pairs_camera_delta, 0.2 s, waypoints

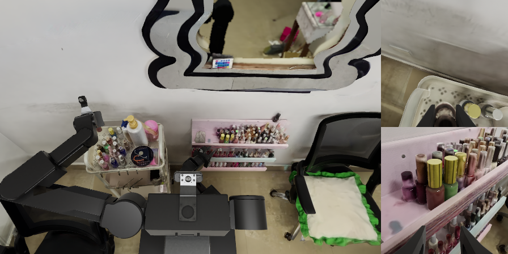R 117 127 1292, 70 -49 52, 70 61 -37, 31. L -432 -31 1044, -21 -10 97, 94 -27 18, 17. Camera 1218, 1 -53 -85

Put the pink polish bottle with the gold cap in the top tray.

R: position x=+12 y=-23 z=+11 rotation rx=-0.6 ry=+2.0 rz=+3.5 grip=-1 | L: position x=+0 y=+2 z=+0 rotation rx=+0.2 ry=-0.4 rz=+0.2 grip=-15
